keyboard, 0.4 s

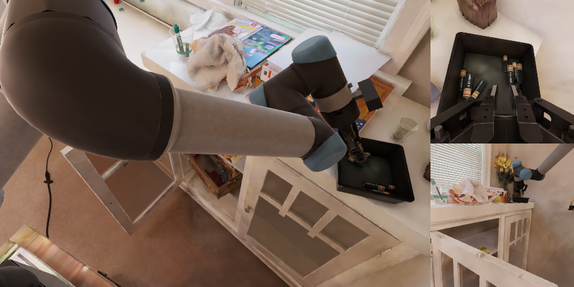R 353 513 360, 56 76 -34, -25 -23 -94, 18. Camera 993, 0 80 60, 100 0 0

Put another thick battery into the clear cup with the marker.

-
